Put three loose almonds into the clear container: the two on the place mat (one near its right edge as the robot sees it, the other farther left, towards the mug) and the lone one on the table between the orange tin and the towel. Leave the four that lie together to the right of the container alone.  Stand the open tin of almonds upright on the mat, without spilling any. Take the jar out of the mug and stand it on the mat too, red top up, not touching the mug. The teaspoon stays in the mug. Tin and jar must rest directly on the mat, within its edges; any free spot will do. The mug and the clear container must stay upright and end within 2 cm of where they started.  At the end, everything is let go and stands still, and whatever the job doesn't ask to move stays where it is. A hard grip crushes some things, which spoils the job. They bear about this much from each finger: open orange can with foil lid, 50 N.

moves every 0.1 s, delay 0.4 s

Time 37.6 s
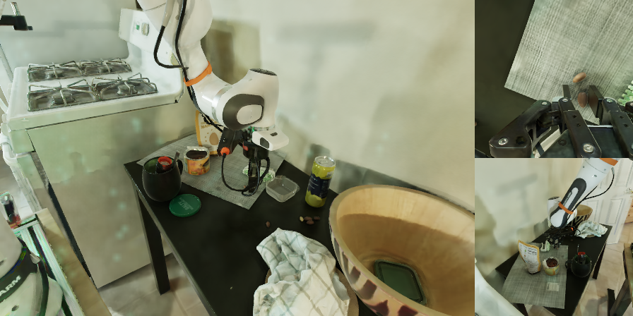C532 R517623405498600498510502599028e448480353

R500500500500500500500
R500500500
hold
hold
R500500500500500500473
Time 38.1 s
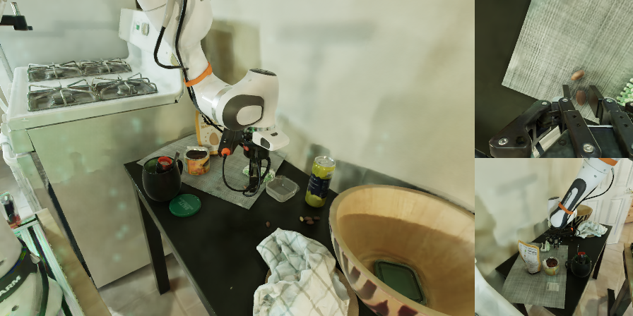C532 R518624406500600499510501600028e448480353

R500500500500500500473
R500500500500500500477
R499500499500500500487
R499500499500500500490
R499500499500500500490
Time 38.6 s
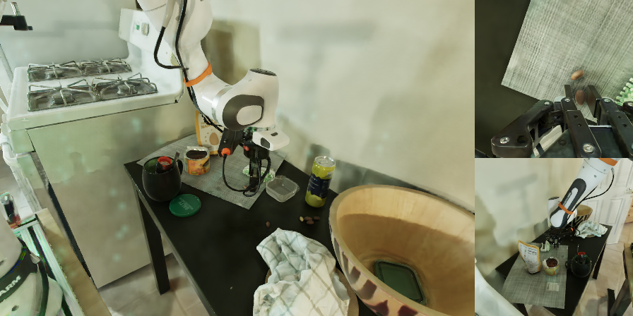C532 R518623406500600499510501600013e448480353

R499500499500500500490
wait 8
R499487499500502500490
R499473499500504500490
R506455498500509500490
R512440496499513500490
R516445493499519500490
R516457491498523500490
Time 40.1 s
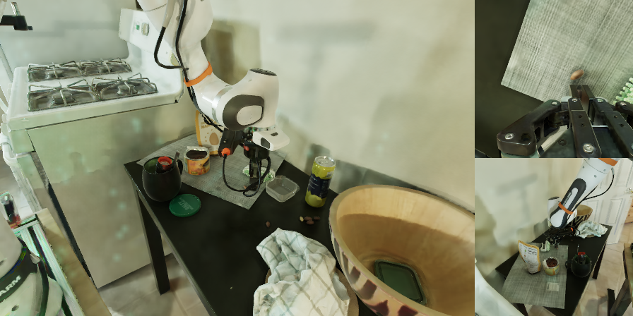C532 R518623406500600500510500599011e448479352

R516474491498525500490
R516487492497526500490
R519495493498527501490
R522500495498527501490
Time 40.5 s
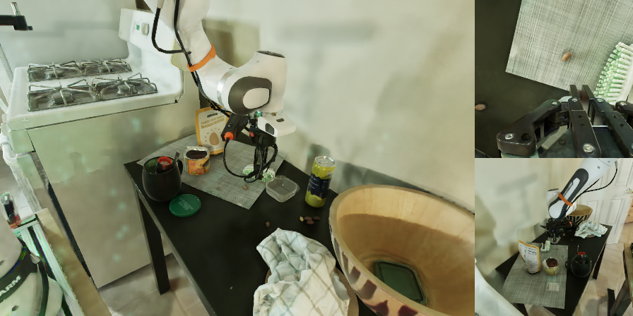C532 R523610406500600502526499597011e446475349

R524505497498527501490
R525508498498528500490
R523513499499528500490
R520515499499526500490
